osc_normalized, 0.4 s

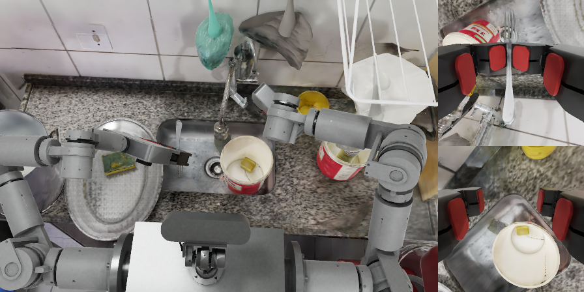R 565 -182 120, 40 -4 -92, -64 -73 -24, 106. L 410 135 133, 32 -37 -87, 42 88 -22, 2. Camera -129 -34 1334, 43 2 -90, 6 -100 0

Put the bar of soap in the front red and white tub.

[0.335, -0.055, 0.430, -0.437, -0.438, 0.896, -1.00, 0.000, 0.000, 0.000, 0.000, 0.000, 0.000, 1.00]
